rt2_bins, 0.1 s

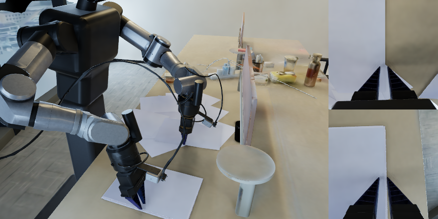R 349 -380 22, 34 -3 -94, -11 -99 -1, 23. L 414 8 20, -1 0 -100, 2 -100 0, 23. Camera 581 -944 694, -23 85 -47, 96 26 0

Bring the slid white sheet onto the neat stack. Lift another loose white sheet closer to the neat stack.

0 128 128 128 128 128 128 196 128 128 128 128 128 128 197
